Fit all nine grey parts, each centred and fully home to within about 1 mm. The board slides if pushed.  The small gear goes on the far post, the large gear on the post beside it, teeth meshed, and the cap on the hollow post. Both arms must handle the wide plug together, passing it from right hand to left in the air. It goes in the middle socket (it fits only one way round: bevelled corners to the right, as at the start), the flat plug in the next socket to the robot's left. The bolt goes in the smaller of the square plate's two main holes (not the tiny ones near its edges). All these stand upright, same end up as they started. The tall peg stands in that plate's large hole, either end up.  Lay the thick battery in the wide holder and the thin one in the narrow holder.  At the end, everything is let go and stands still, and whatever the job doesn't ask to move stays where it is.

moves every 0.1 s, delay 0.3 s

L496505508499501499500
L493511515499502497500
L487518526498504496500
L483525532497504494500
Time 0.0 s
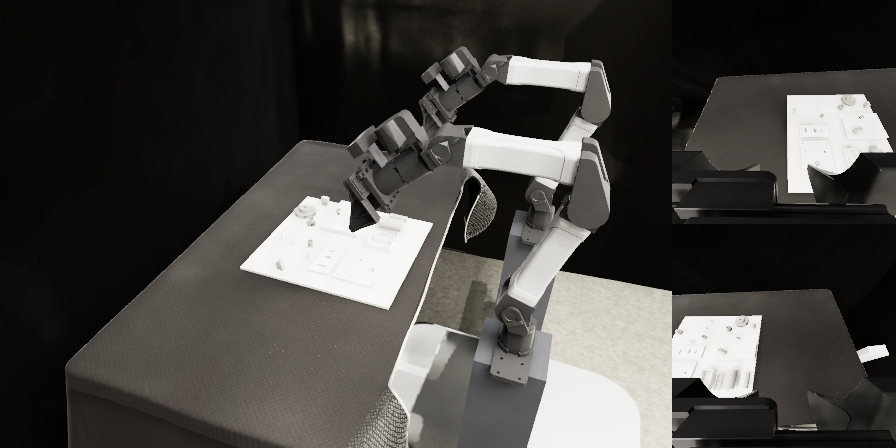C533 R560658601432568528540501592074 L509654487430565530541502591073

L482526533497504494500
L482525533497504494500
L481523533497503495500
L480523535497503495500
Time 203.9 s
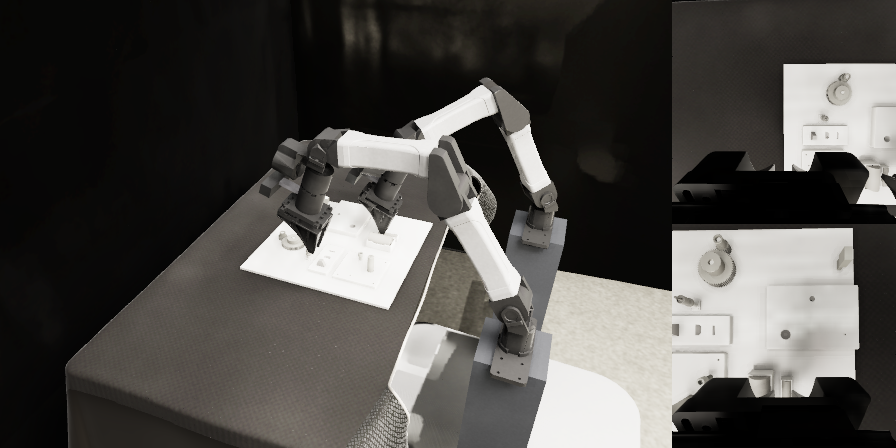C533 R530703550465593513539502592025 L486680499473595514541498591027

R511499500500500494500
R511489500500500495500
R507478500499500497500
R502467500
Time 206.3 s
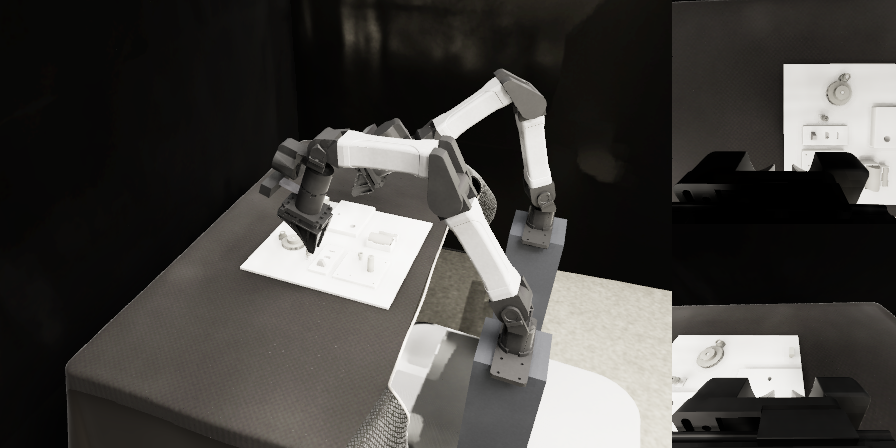C533 R510689581420550534539501592025 L486680499473595514541498591027

R481508517505500510500
R485511514504500507500
R489514510502499504500
R492513506502499502500
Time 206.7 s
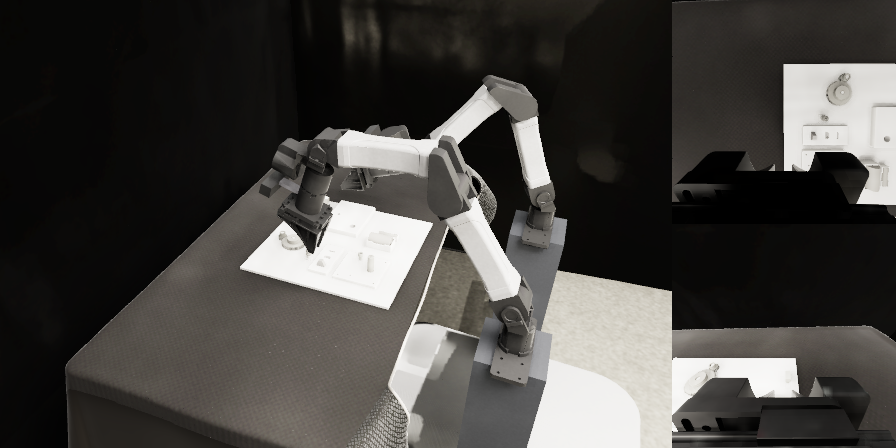C533 R502688587412529537539501592025 L486680499473595514541498591027

R495513504
R496513502
R496515501
R498519501
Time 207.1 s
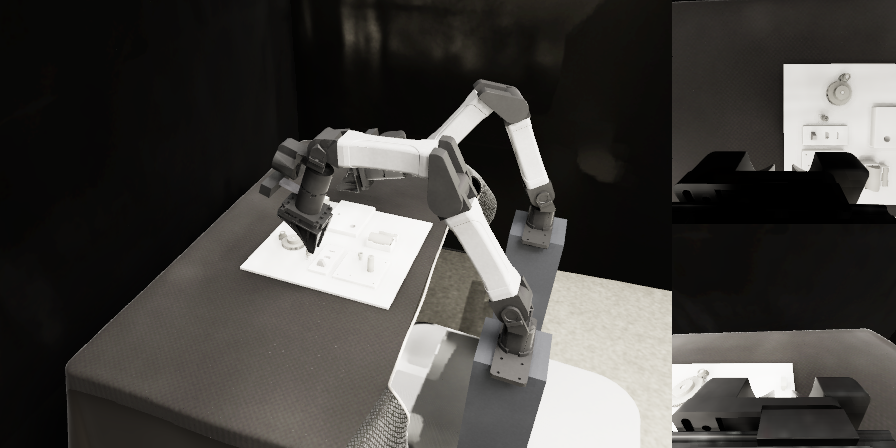C533 R500691590411526539540501592025 L486680499473595514541498591027

R499521501
R500521501
R499518501
R499515501
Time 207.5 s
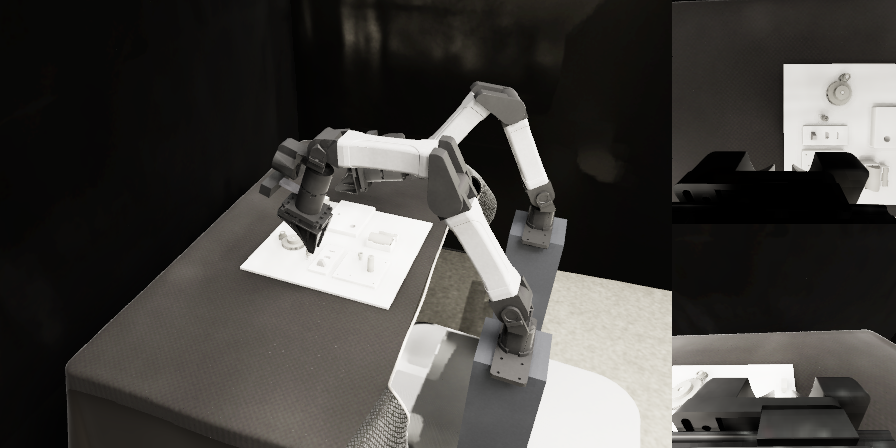C533 R499692590411524539540501592025 L486680499473595514541498591027

R499512501
R500511501
R500511501
R500511501
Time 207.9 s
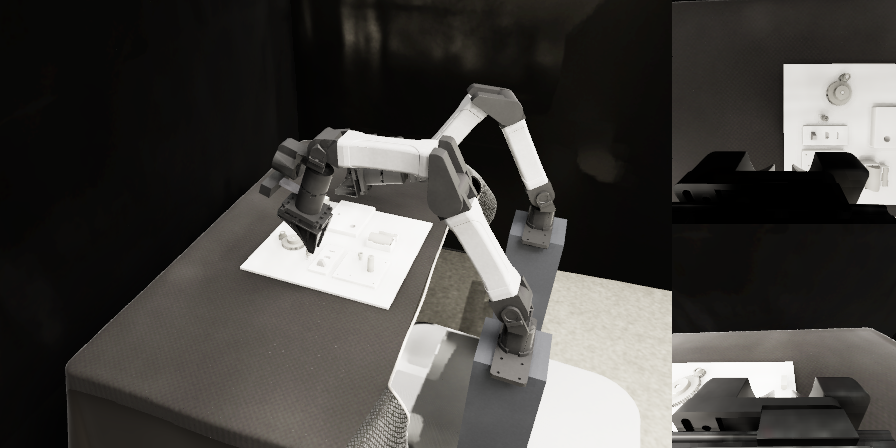C533 R499694590411524539540501592025 L486680499473595514541498591027

R501508501
R500503501
hold
R499498500
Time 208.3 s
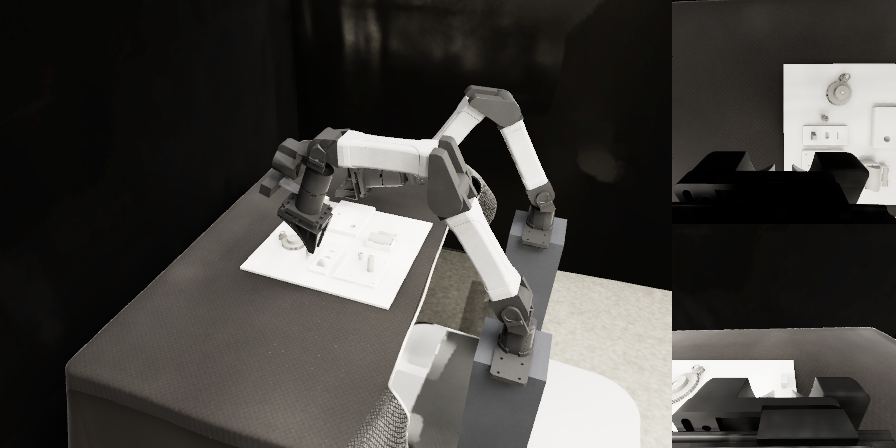C533 R499697590411525538539500592025 L486680499473595514541498591027

hold
hold
hold
R494504503
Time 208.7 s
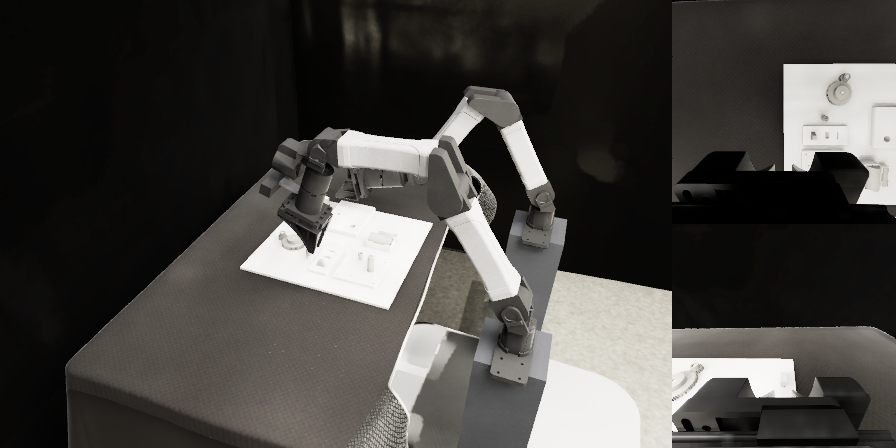C533 R499697590411525538539500592025 L486680499473595514541498591027

R489508505500502500500
R489507505
R487504505
R486498505500502502500
R485496506500502503500
R487496505500502503500
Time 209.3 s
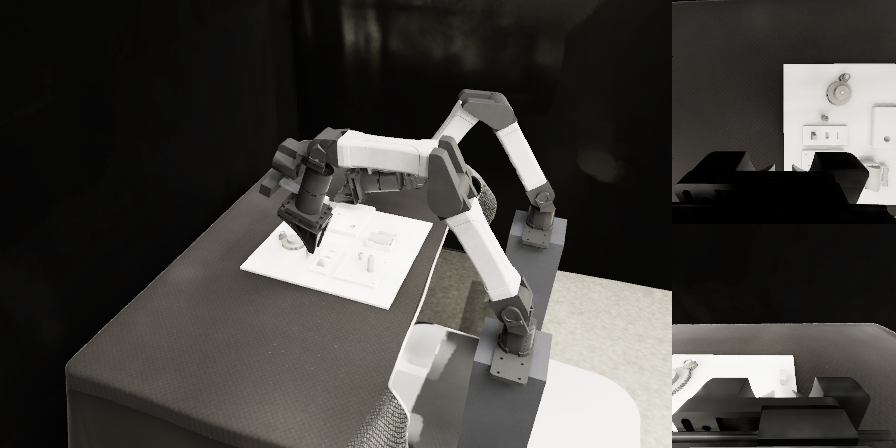C533 R498701591412527538539499592025 L486680499473595514541498591027

R490498504
R490499504
R489498505
R488497505499501503500
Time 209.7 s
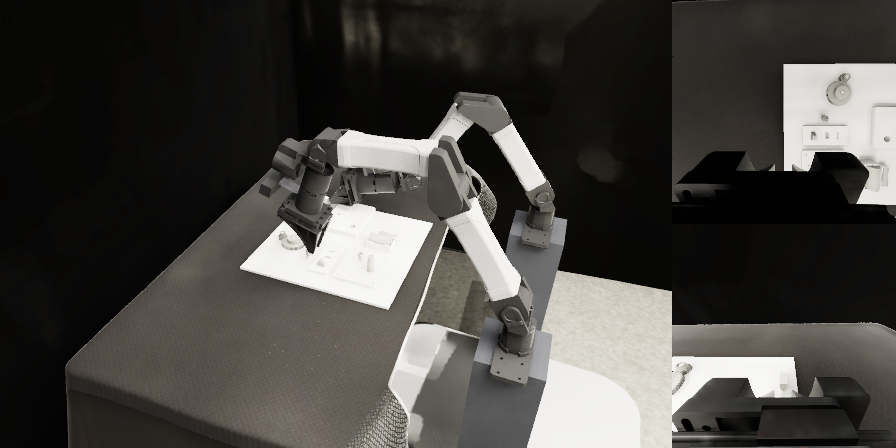C533 R495703592412527539540499592025 L486680499473595514541498591027

R489496504500501503500
R491494503
R493495502
R494493501
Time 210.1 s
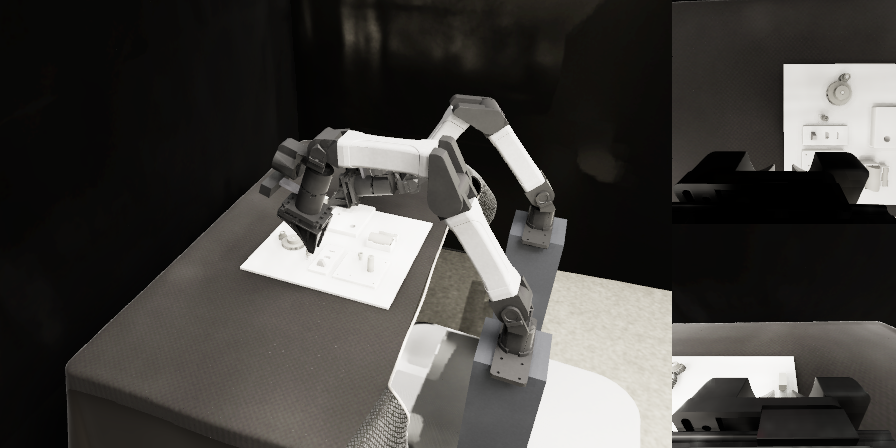C533 R493705593412526539541500591025 L486680499473595514541498591027

R494493501
R494493501
R494493501
R495494501
R498496500
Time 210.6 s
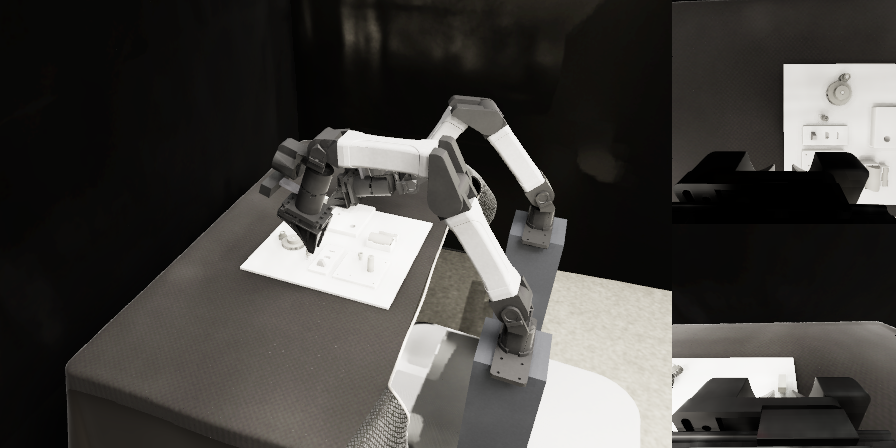C533 R493705593412526539541500591025 L486680499473595514541498591027

hold
hold
hold
R501501500499500499474
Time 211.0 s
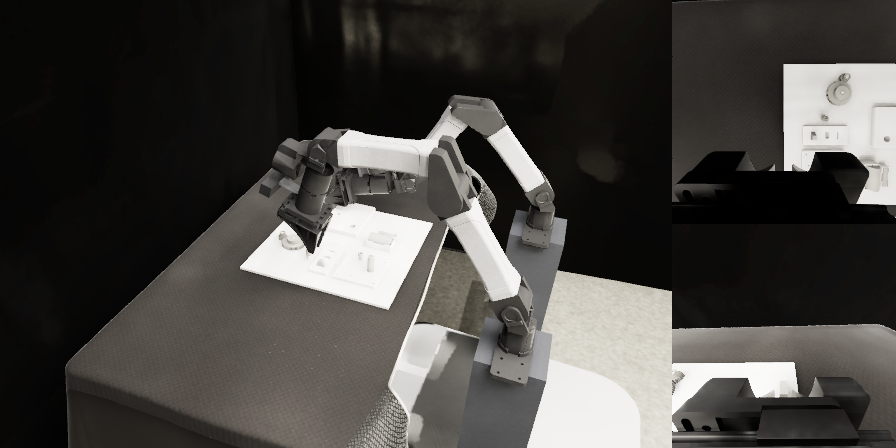C533 R491703593411524539541500591025 L486680499473595514541498591027

R501501500499500499474
R500501500500500499487
R501501500500500499491
R501501500500500499491
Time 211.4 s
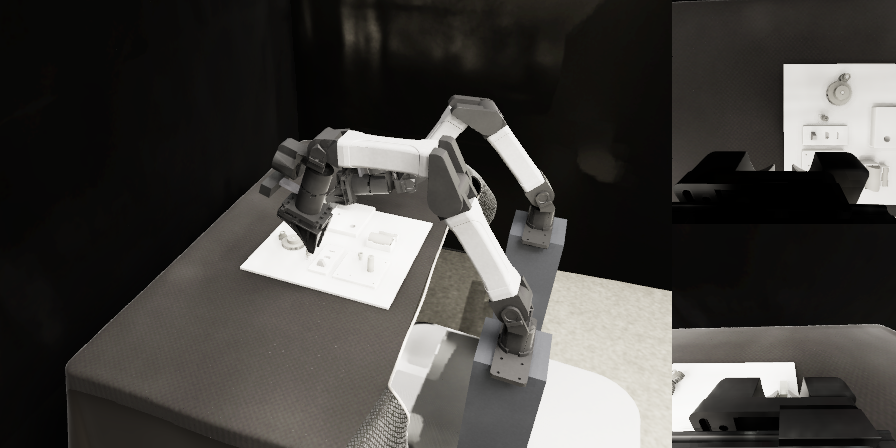C533 R491703593411524539541500591011 L486680499473595514541498591027

R501501500500500499491
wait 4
R501490499
R501480499
R503470493
R504461487
R505458475500501503491
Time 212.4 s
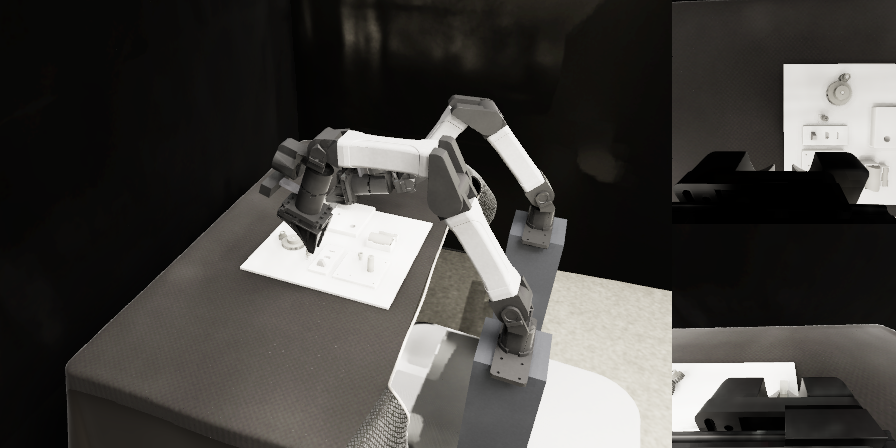C533 R491703593412526539541500591009 L486680499473595514541498591027

R506462463500500504491
R505473466499500504491
R510485465
R514494467
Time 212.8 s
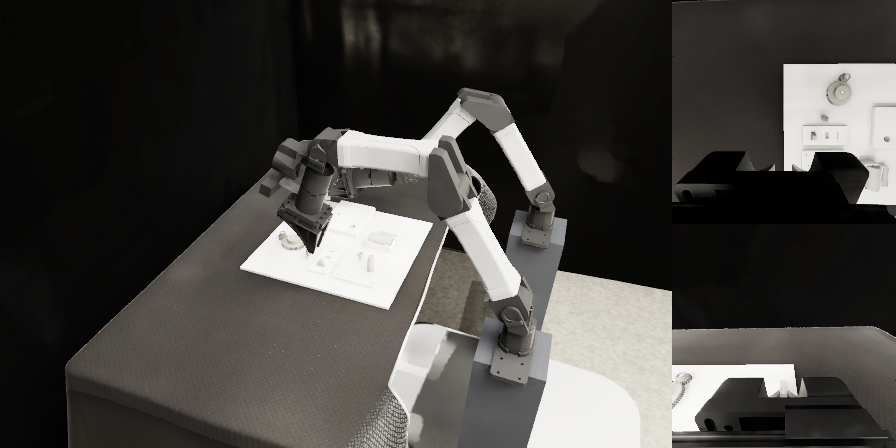C533 R493696591412527540541499591009 L486680499473595514541498591027

R518496464
R518493459 L503500508
R517489455 L505500515501500502500
R516487457500502503491 L508500521501500503500
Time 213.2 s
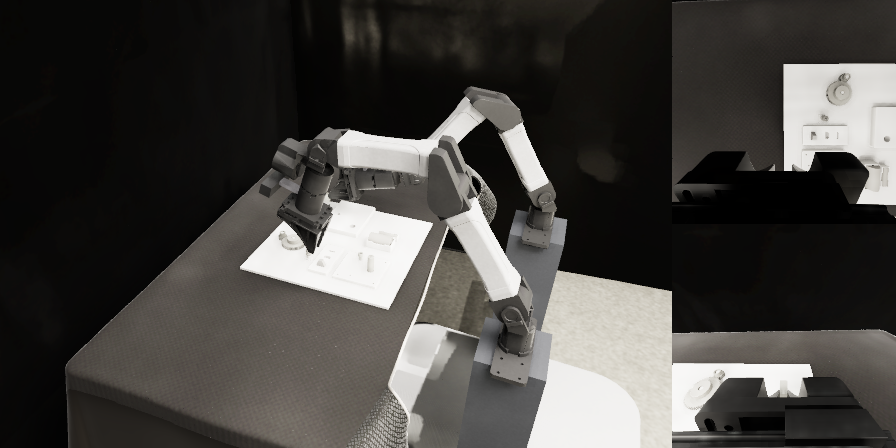C533 R494693577412526538540500592009 L486680499473595514541498591027

R516488461500502503491 L512499533502500505500
R517489463500503502491 L515496541502499506500
R518491463499503502491 L515493546503499508500
R514491476499503502491 L509492533503498508500
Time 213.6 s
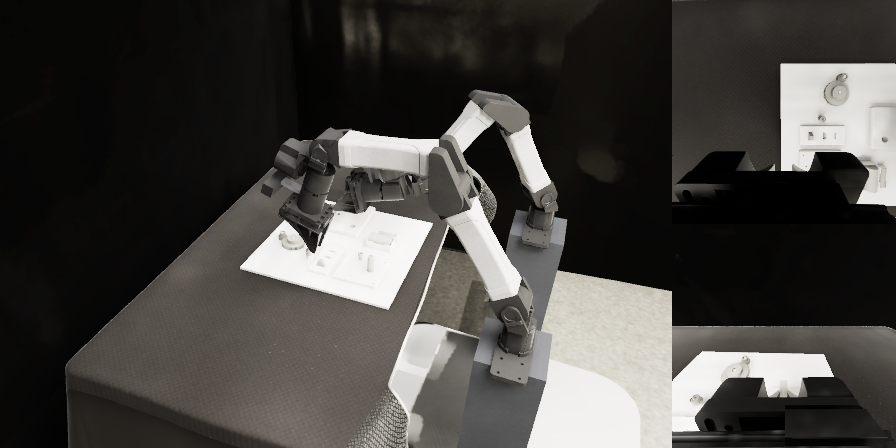C533 R498692560411526537538499593009 L488682503473595514541498591027

R513489475499503502491 L508493530503497508500
R512488473499503503491 L508494532503496508500
R513486467499503503491 L510495537503496509500
R509484473499502504491 L508496530503497507500
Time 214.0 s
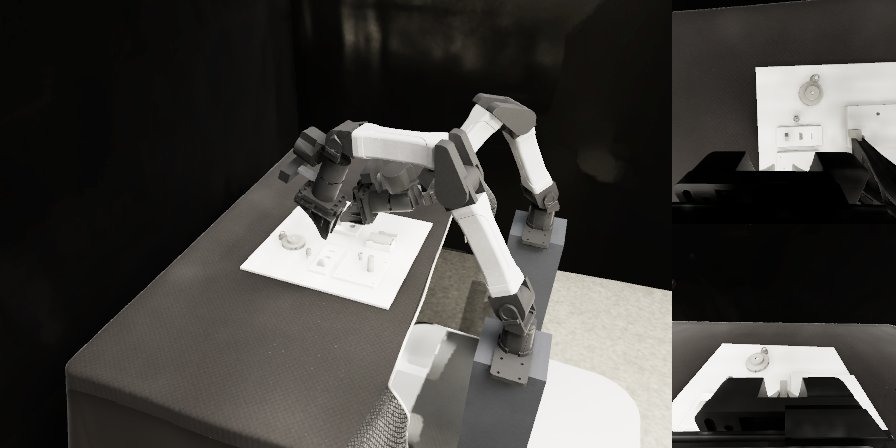C533 R502693549411527536537498593009 L494681517468593517544498590027

R506483476498502505491 L511496529503498505500
R504484484498503504491 L509496523502497504500
R503486486498503504491 L508496520501497504500
R502487489499503504491 L507496517501497504500
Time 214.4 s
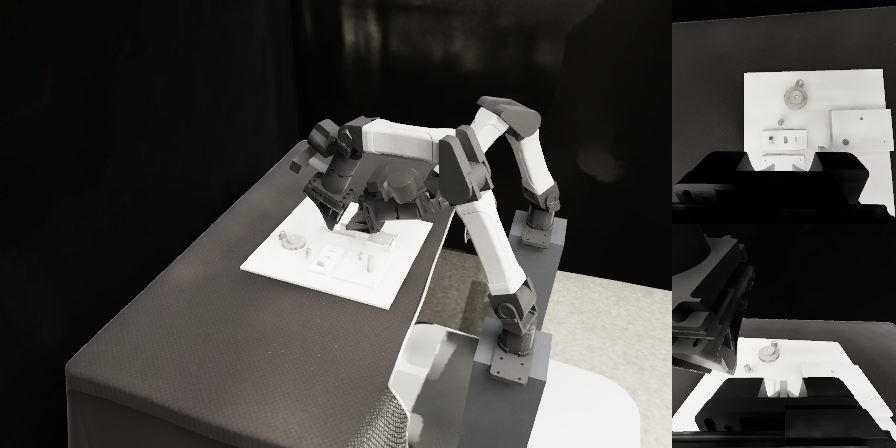C533 R505693539411527536536497593009 L498681527464591519544499590027

R502489490499502503491 L507497517501498503500
R501491493499501503491 L506498516501498503500
R500492497499501503491 L504498513501498502500
R500493499499501503491 L503498512
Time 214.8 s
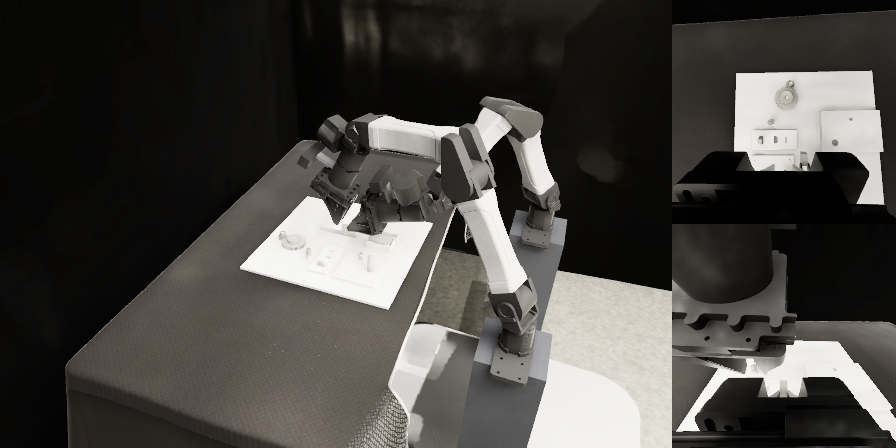C533 R506691536411526538539498592009 L500681531462590518542499591027

R500493498499501503491 L503499512
R500493498499501503491 L504500512
R500493498 L505502512
R499494497 L504502510
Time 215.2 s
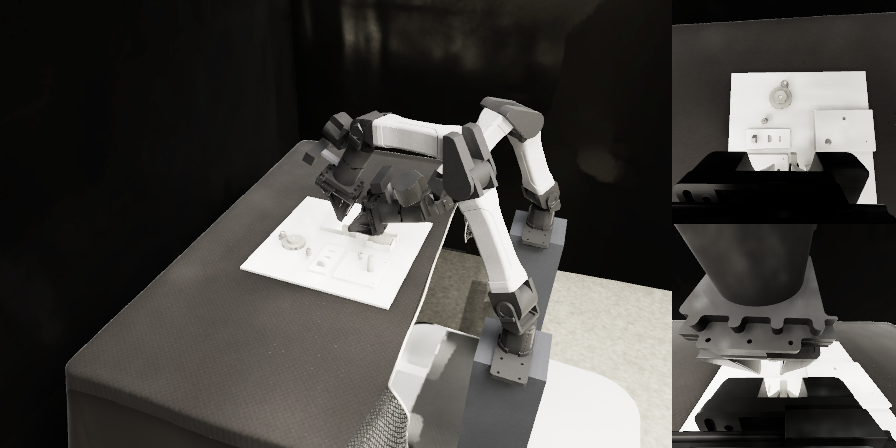C533 R506691536411526538539498592009 L502680534461590519542499591027

R499494497 L502502508
R499494498 L500502505
R499495499 L499503504
R499496500 L499504503
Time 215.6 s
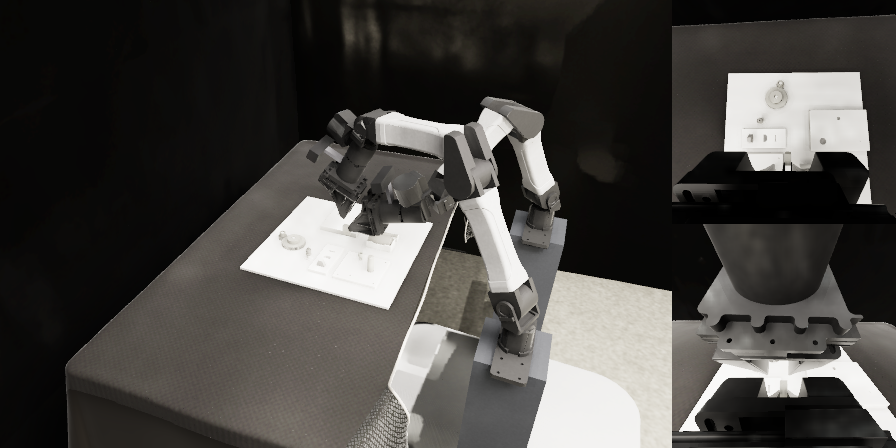C533 R506691536412525539540498592009 L504680536460590519542499591027

R499497500 L499504504
R500498500 L500504503
R500498500 L500505503
L501505501
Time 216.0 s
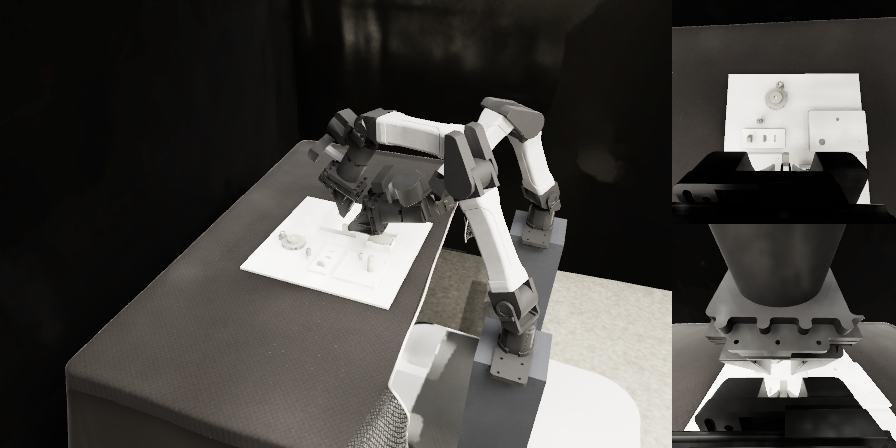C533 R506690536411524539540499592009 L503679536459589519541499591027

L500503500
hold
hold
hold
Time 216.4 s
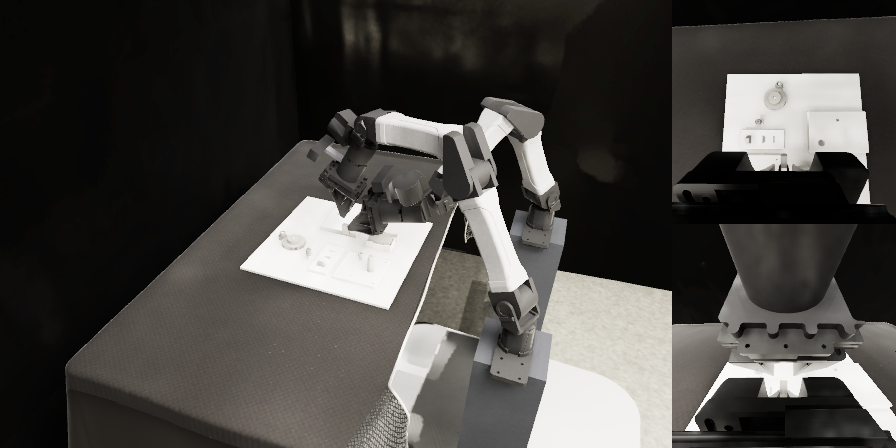C533 R506690535411524539540499592009 L503681537459590519541500591027

hold
hold
hold
L499507500
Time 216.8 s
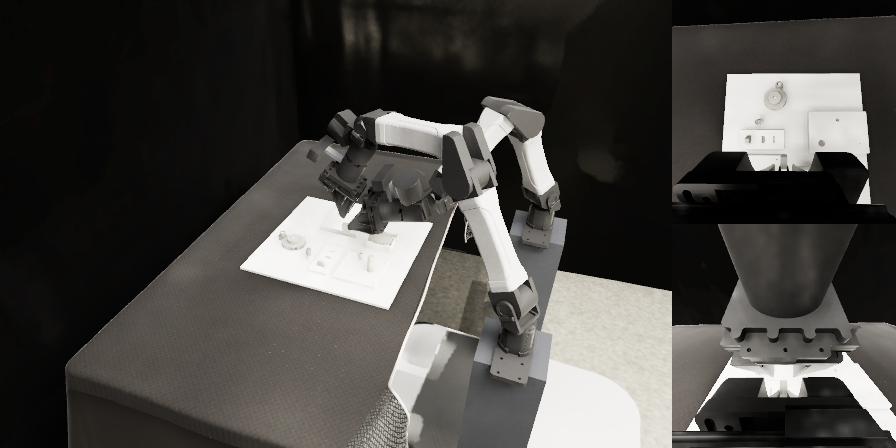C533 R506689535411524539540500592009 L503680537459589519541500591027

L498512500
L498516501
L498517500
L498517500
L497516501
L497517501
L498517501
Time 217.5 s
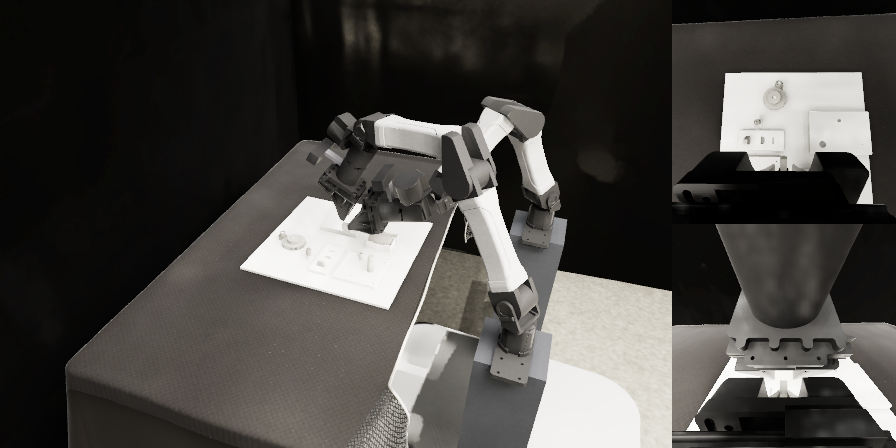C533 R506689535411524539540500592009 L503683537459589519541500591027

L498518500
L498516500
L499513500
L499510500
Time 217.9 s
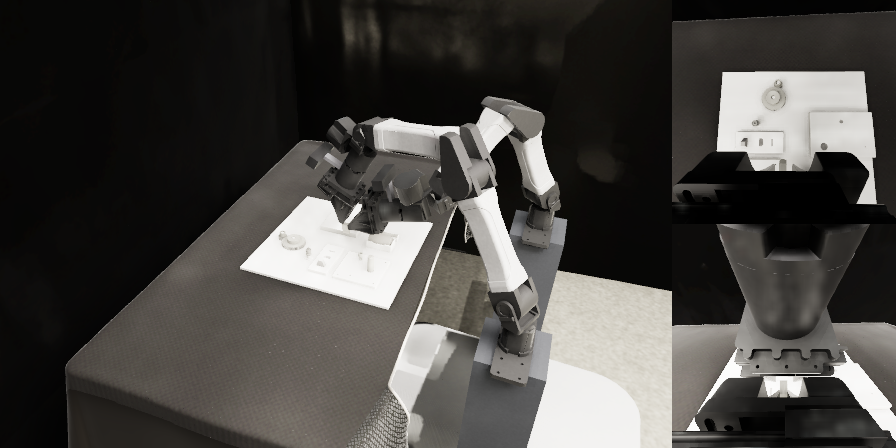C533 R506689535411524539540500592009 L503685538459589519541499591027

L500508500
L500508499
L500508499
L500507499
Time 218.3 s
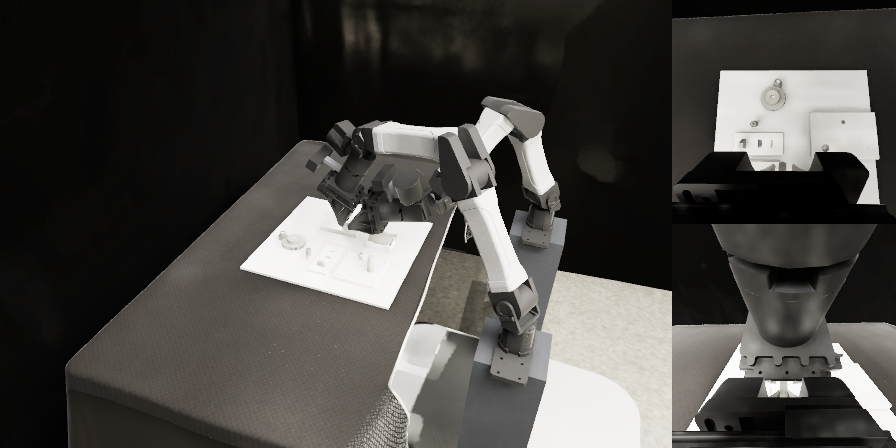C533 R506689535411524539540500592009 L502687538459589519541499591027

L500504500
hold
hold
hold
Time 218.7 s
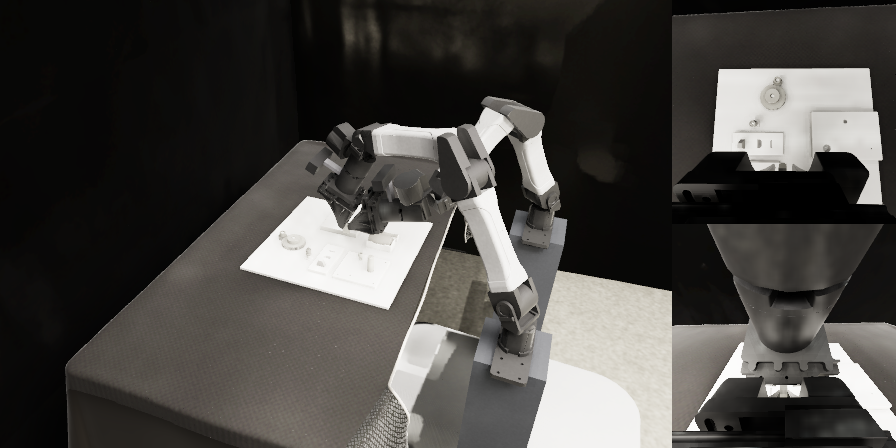C533 R506689535411524539540500592009 L502689538459589519541500591027

hold
L501500499500500501473
L501500499500500501473
L501499499500500500486
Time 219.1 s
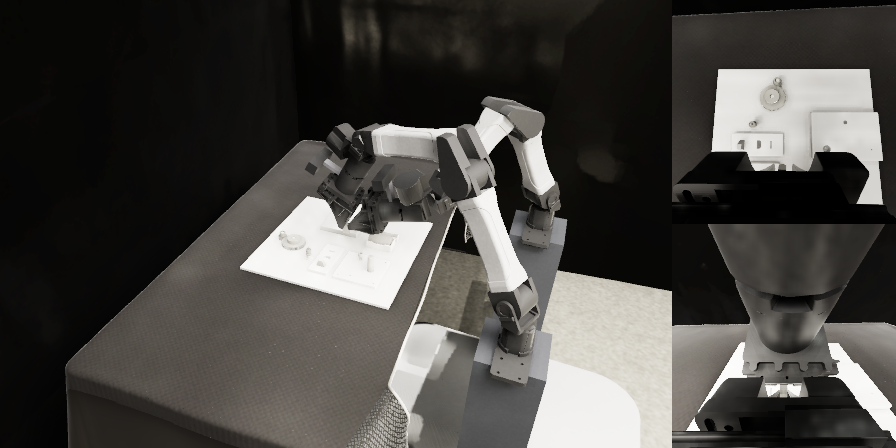C533 R506689535411524539540500592009 L502689538459589519541499591027

R499498500 L499496500501500501491
R499497500 L499496500501500501491
R499497500 L500496501501500501491
R499497500 L500496501
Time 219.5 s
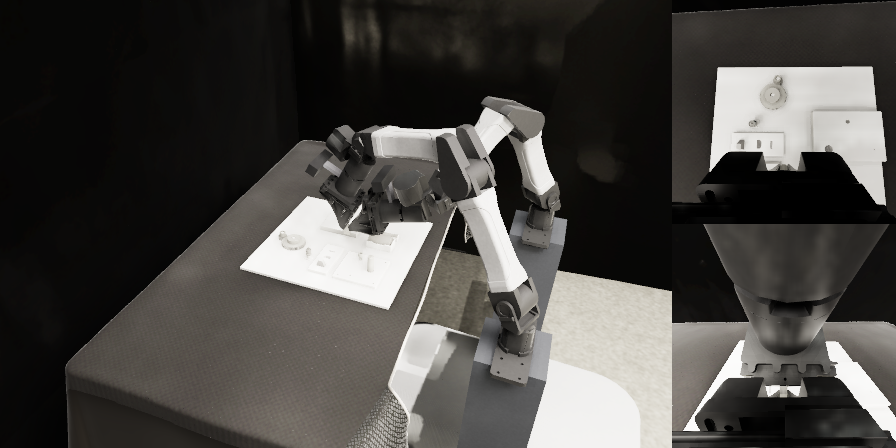C533 R506690536411525539540499592009 L502690538459590518541500591010

R499497500 L500496501
R499498500 L499496500
R499498500 L499496500
R499498500 L500496500
R499498500 L500497501
L500497501
L500498500
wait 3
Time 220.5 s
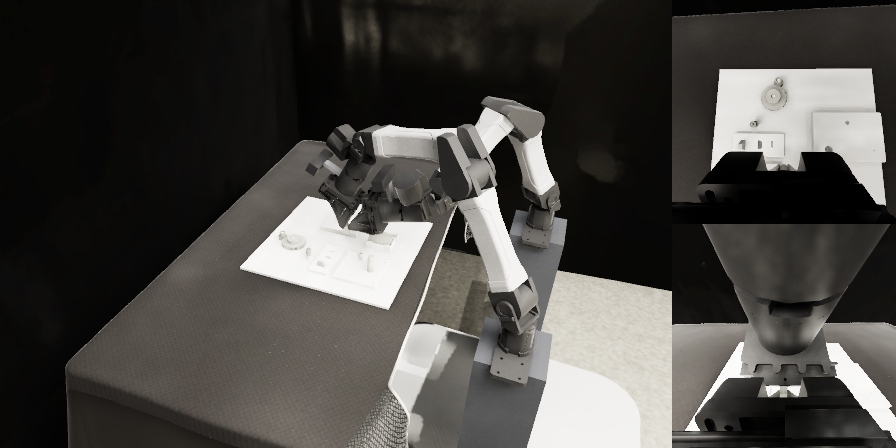C533 R506689536411524539540499592009 L502689538458589518540500591010

hold
R500500500500500499517
R500500500500500499517
R500500500500500499516
hold
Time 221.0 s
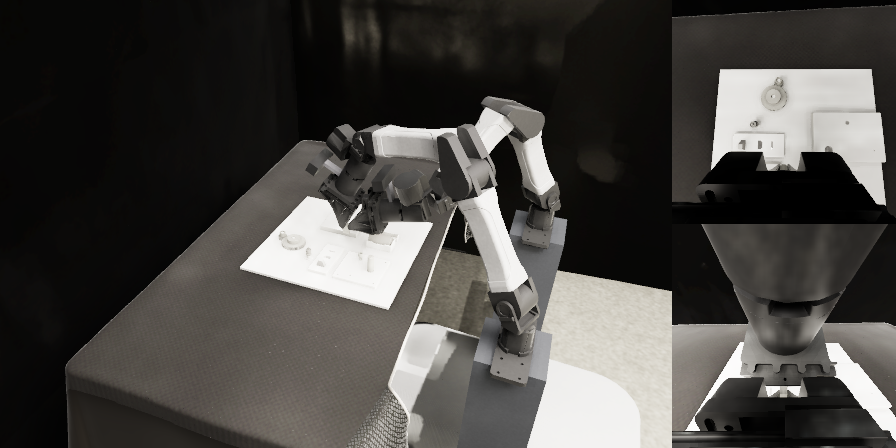C533 R506689536411524539540499592010 L502689538458589518540500592010

hold
hold
R501502500
R511501496
